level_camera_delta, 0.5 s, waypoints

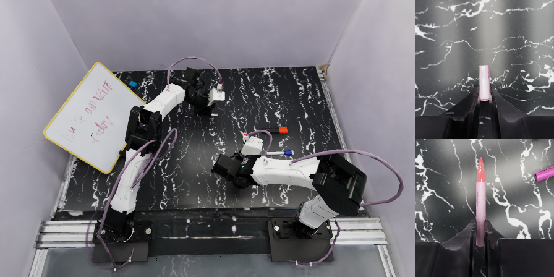R 133 908 407, 21 69 69, 95 1 -31, 10. L 14 930 675, 73 68 3, -3 8 -100, 11. Camera 970, 0 86 51, 100 0 0

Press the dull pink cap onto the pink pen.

R518470546499449498490 L525448525547512487489
